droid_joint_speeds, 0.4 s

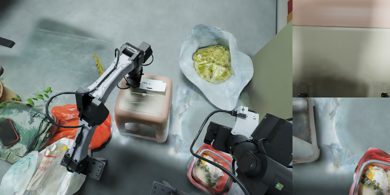R joints -14 77 100 -84 -6 -13, 277 -273 711, 48 0 -88, 1 -100 0, 94. L joints -16 139 139 -89 -4 -115, 455 116 506, 2 7 -100, 99 16 3, 50. Camera 127 -57 1199, 36 12 -93, 32 -95 0

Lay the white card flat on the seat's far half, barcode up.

[0.00, 0.00, 0.00, 0.00, 0.00, 0.00, 0.00, 0.00, 0.03, 0.05, -0.03, 0.01, 0.00, 0.53]
